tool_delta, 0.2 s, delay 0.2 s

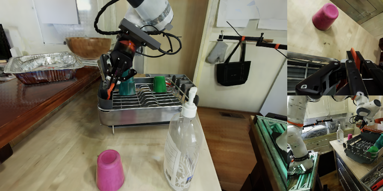R -96 182 425, -26 72 -65, -84 -50 -22, 8. Camera 384, 2 44 90, 100 -4 0

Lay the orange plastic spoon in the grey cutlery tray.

R566527400499498501492
